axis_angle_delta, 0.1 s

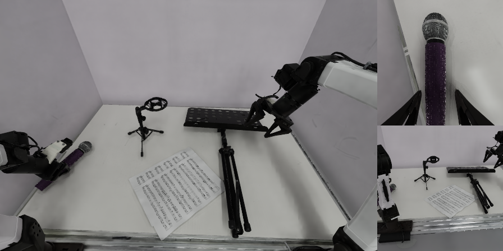R 331 -232 217, 0 49 -87, 1 87 49, 94. L 280 512 37, 52 2 -86, -35 -91 -23, 62. Camera -88 6 591, 75 0 -66, 2 -100 2

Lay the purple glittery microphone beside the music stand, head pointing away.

right position: 0.0 0.0 0.0; rotation: 0.31 -0.65 0.70 0.1
left position: 0.5 0.4 -0.7; rotation: 0.61 -0.71 -0.35 1.0; gripper: 6.2
